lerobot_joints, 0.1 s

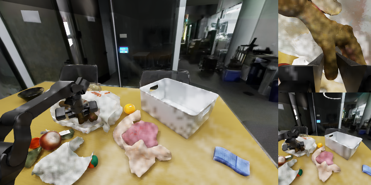R joints 15 123 122 -68 -19 -31, 462 178 78, 25 41 -88, 76 -64 -8, 21. Camera 118 -322 480, 82 33 -46, 36 -93 -3
{"j1.pos": 14.5, "j2.pos": 122.7, "j3.pos": 122.0, "j4.pos": -67.8, "j5.pos": -19.2, "j6.pos": -30.8, "grip.pos": 24}

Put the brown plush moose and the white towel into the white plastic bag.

{"j1.pos": 14.6, "j2.pos": 120.1, "j3.pos": 114.5, "j4.pos": -58.5, "j5.pos": -18.8, "j6.pos": -27.5, "grip.pos": 0}
